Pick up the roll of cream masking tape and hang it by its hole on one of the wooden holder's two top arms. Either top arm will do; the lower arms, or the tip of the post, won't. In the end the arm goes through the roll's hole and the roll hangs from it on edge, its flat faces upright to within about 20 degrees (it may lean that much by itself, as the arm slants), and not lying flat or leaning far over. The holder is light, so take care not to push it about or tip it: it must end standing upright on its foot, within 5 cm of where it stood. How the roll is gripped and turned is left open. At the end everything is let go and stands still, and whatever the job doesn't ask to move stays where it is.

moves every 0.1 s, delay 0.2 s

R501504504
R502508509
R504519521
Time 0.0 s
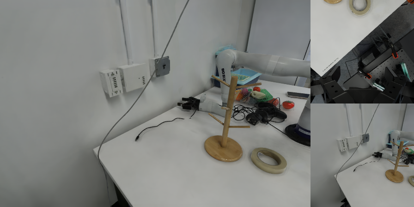C527 R609548307499600498600500496085

R506529532500499500500
R508544548500498500500
R511556560500497500500
R512566568500496500500
R514573573500495499500
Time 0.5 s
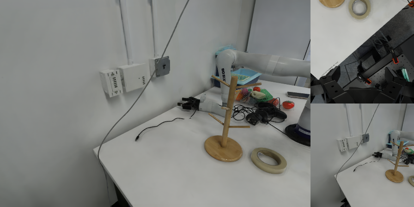C527 R610558318499600499600501497085

R514578574500495499500
R515581575500494499500
R514584573500495500500
R514586571500495500500
R513589566500495500500
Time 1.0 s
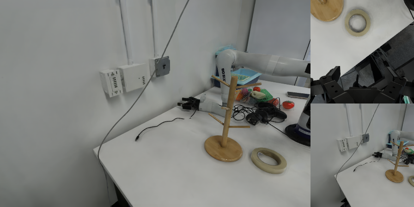C527 R614580341500600499600500503085

R513591562500495500500
R511587550500496500500
R509581541500496500500
R506566527
R504552517
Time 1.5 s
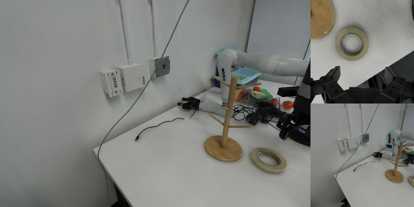C527 R617605359500600500600500508085

R503534509
R502521503
R502512500
R501507499
R501505498
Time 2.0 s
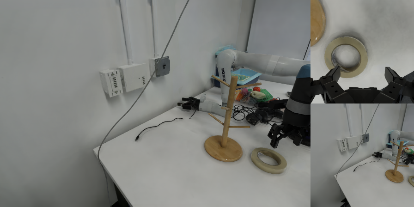C527 R617615363500600500600500509085

R501504498
R501503498
R501502498
hold
hold
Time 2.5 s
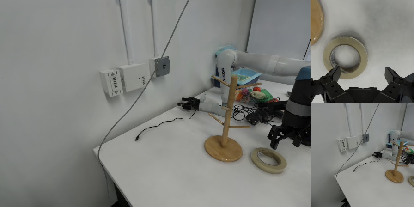C527 R618616362500600500600500509085

hold
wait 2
R500502503500500500491
R500506506500500499491
R500518507501500499463
R500529507501500499463
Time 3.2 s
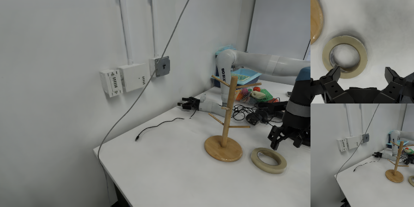C527 R618617362500600499600500509082

R500535506501500500467
R499538504501500500471
R499533502500500500480
R499528501500500500494
R499520500
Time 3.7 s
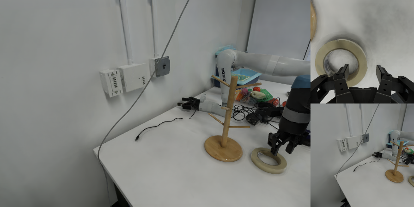C527 R618626364500600500600500509047

R499512500
R500506499500500500460
R500501499500500500460
R500497499500500500460
R499494500
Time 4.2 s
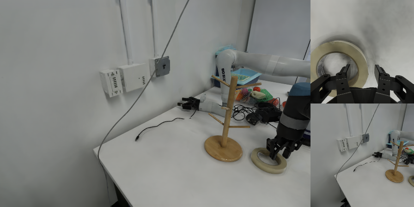C527 R618630364500600500600500509042

R499494500500500500462
R499494501500500500476
R499495501501500500481
R499496502501500500481
R499496502501500500481
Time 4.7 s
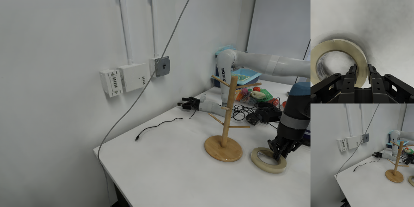C527 R618629363500600499600500509020

R499497502
R499497501
R499498501
hold
hold
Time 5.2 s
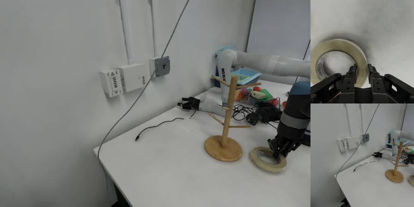C527 R618628364500600500600500509020

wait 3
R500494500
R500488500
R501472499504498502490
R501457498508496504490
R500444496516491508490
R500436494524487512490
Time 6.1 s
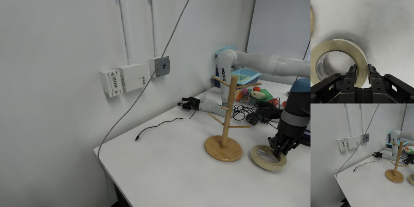C527 R618622364499600503599501510020

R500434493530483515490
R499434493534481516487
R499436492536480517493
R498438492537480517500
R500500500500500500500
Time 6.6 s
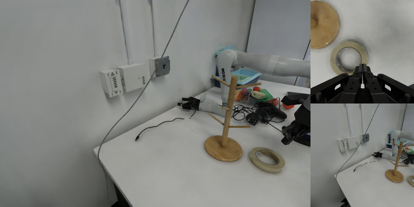C527 R617603363481593531595510528001

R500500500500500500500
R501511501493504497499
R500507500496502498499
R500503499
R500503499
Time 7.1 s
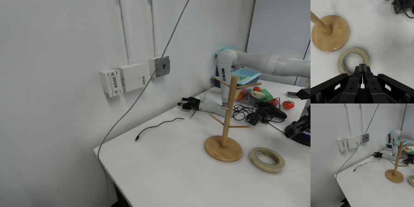C527 R617600363478591535594511531002

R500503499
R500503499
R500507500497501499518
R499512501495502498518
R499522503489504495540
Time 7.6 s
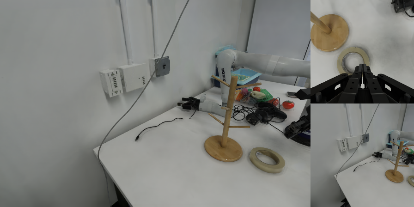C527 R617601363479592534595511531002

R498530504484507492540
R499541504477510488538
R499549504471513485528
R499555503472512485519
R500558501474511486506
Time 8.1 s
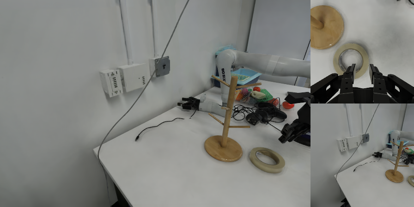C527 R617611364489598518597507521043

R500555500482508490500
R500552500489505494500
R500543500494503497500
R500536500497501499500
R500524500
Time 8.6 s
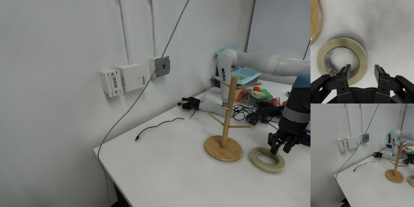C527 R617626364500600500599500513047

R500515500
R500507500500500500460
R500502500500500500460
R500498500500500500460
R500496499
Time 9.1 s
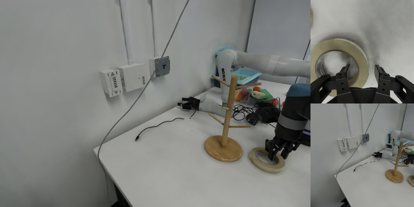C527 R617631364500600499599500512047

R500496499500500500462
R500496500500500500476
R500496500500500500480
R500497500500500500480
R500497501501500500480
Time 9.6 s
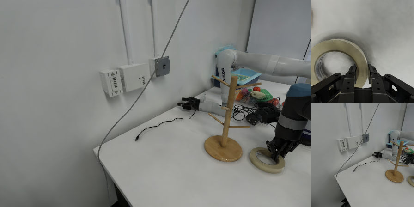C527 R617631364500600499599500512020

R500497501
R500498501
hold
hold
hold
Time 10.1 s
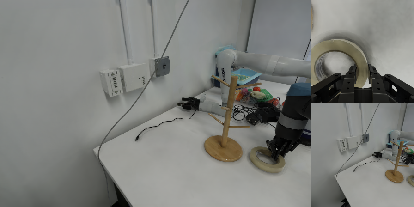C527 R617630364500600500599500512020

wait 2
R500495499
R500488499
R500472499503498502490
R500457498507496503490
R500443498516492508490
R500433496523488512490
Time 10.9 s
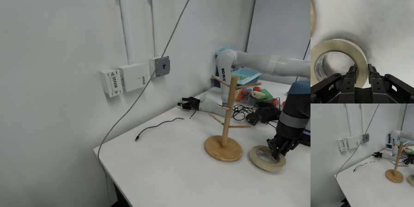C527 R617626364499600501599501513020

R500431496530485515490
R499431495534483517490
R499433495536481517490
R498435495537481518490
R497435495538481518490
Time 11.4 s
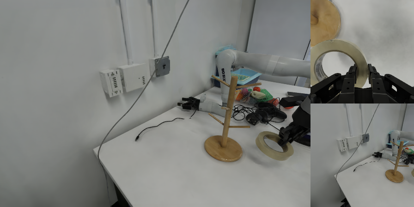C527 R616606363483595526596509528020

R496436495538481518490
R495435495539481518490
R493434496539481518490
R491431497539481518490
R490428498538481518490
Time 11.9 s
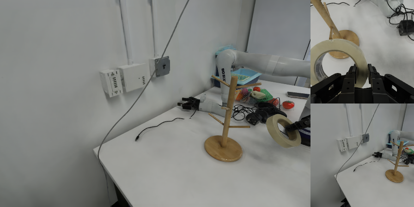C527 R615587362458573554585512551020

R488429501535482516490
R486431504532484515490
R487443506525487512490
R488455507519490509490
R492471506512494506490
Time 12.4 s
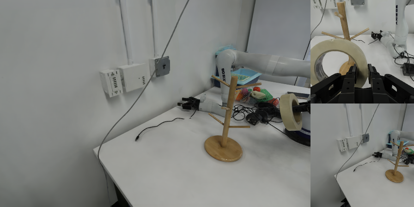C527 R611566362436541565573504568020

R496483505507497503490
R498491503503498502490
R500496503
R501498502
R501500502
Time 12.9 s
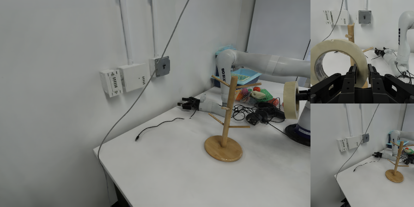C527 R609559363431531566569500572020

R502500502
hold
hold
hold
hold
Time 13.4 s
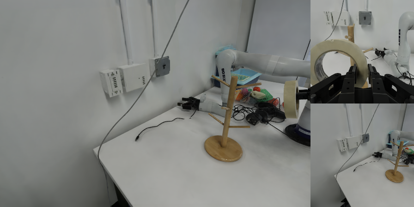C527 R609559364431530565569501573020

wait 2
R496495502
R493490506
R482483516
R472477526
R462481535
R455487542
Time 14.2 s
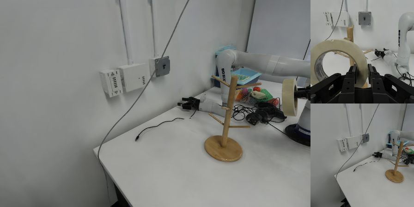C527 R607556366431531565569501573020

R452499545
R451510545
R456519539
R462524534
R471525525
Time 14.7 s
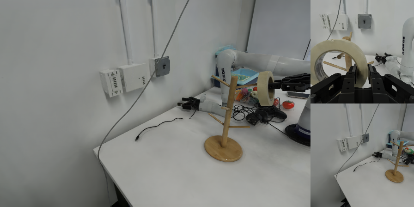C527 R593556380431531565569501573020

R479524518
R486517511
R491511506
R495506503
R497503501
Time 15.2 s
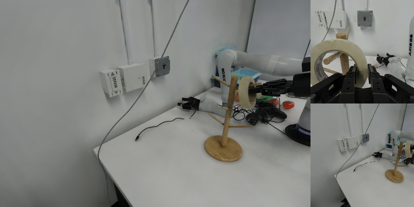C527 R587562385431531565569501573020

R498501500
hold
hold
hold
hold
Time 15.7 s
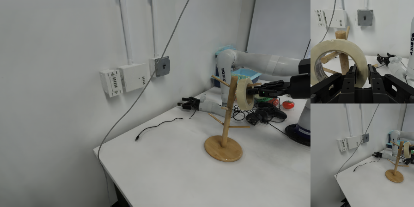C527 R586562385431531565569501573020

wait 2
R500500500501500499527
R500501500501500499527
R500501500501500499527
R500501500501500500527
R503500497500500500524
R505499494500500500510
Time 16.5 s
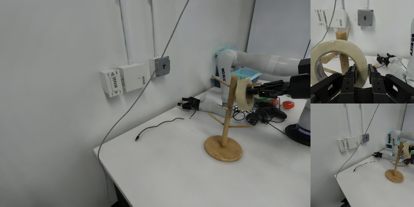C527 R586562385431530566569499573042

R515495485
R523490478
R533486468500500500513
R541482461500500500513
R541482460500500500538
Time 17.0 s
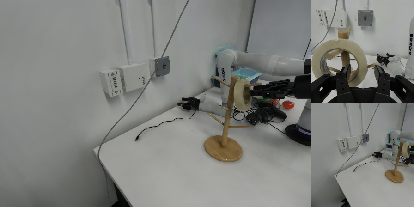C527 R590561382431530565569499573047

R540482462500500500538
R531486469500500500531
R524490477500500500525
R515493485500500501516
R509496491
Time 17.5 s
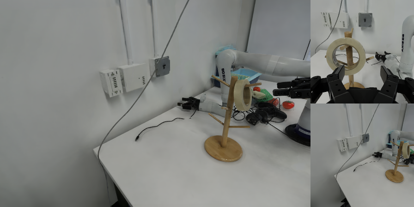C527 R601556371431530565568499573083

R505498495
R503499497
R502500498
hold
hold
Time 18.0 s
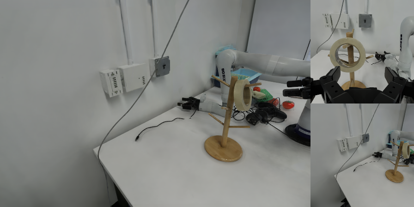C527 R603555369430530565568500573085

hold
hold
hold
hold
hold
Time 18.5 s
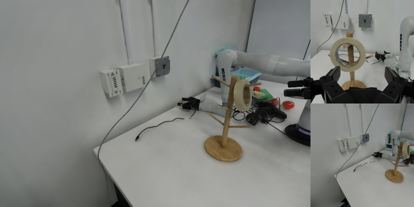C527 R604555369430530565568500573085

hold
hold
hold
hold
hold
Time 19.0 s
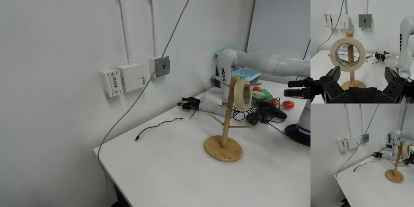C527 R604555369431530565569500573085

hold
hold
hold
hold
hold
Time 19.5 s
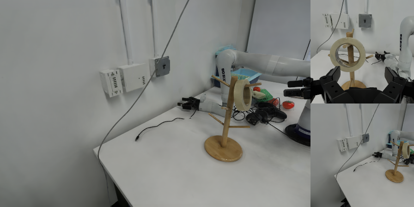C527 R603555369430530565568500573085

done
